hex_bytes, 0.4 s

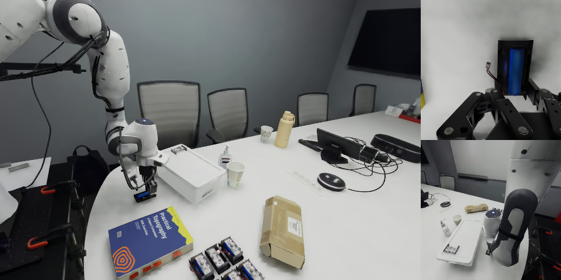R -221 641 714, 0 100 0, -57 0 82, 43. Camera 664, 4 45 89, 100 -8 0

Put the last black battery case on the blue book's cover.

81D63963C7FF8046D4FA4
